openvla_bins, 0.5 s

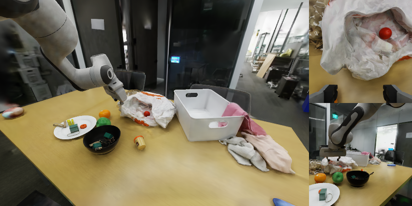R -226 -12 769, 19 79 58, 71 30 -63, 60. Camera 477, 0 -89 -45

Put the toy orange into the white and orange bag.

76 139 137 108 115 145 197
